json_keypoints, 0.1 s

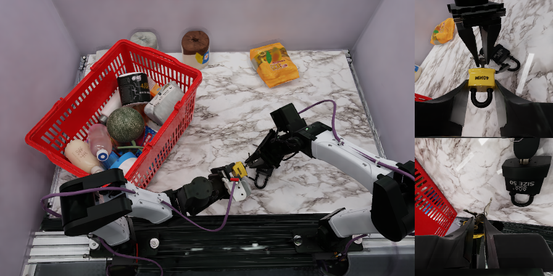R 223 -90 92, 20 45 -87, -56 -68 -48, 17. L 182 -37 105, 57 -80 -18, -76 -43 -48, 44. Camera -162 56 938, 49 -1 -87, -2 -100 0
{"right": {"points": [199.3, -144.7, 196.2, 233.9, -77.7, 101.0, 213.0, -103.0, 83.0]}, "left": {"points": [113.9, 59.8, 126.3, 157.7, -50.4, 89.8, 206.3, -22.8, 120.5]}}

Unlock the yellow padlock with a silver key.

{"right": {"points": [197.2, -143.0, 206.6, 228.4, -80.9, 108.3, 217.5, -94.3, 98.4]}, "left": {"points": [113.9, 59.8, 126.3, 174.4, -41.0, 100.3, 189.7, -32.3, 109.9]}}
